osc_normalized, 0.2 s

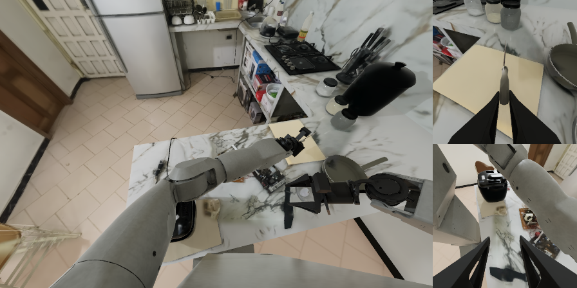R 289 -171 261, 10 82 -56, 99 -12 1, 54. L 607 -368 76, 46 -69 -57, -83 -56 1, 18. Base. Head 0 56. Camera 161 62 734, 56 1 -83, 1 -100 0

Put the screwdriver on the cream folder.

[0.000, 0.000, 0.000, 0.000, 0.000, 0.000, -0.23, 0.013, 0.005, 0.008, -0.004, -0.006, 0.003, 1.00, 0.000, 0.000, 0.000, 0.000, 0.000]
